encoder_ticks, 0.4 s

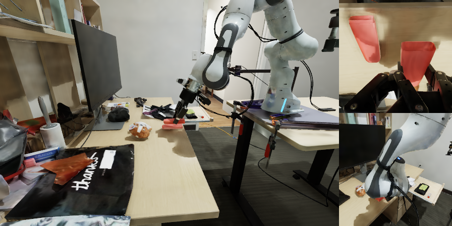R joints 10 36 7 -127 49 193 -32, 613 79 84, 44 2 -90, 4 100 4, 40. Camera 740 813 397, -12 -93 -35, -99 13 0
2156,2452,2128,605,2600,4248,1685,40

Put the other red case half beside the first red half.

2106,2591,2171,685,2552,4329,1680,0
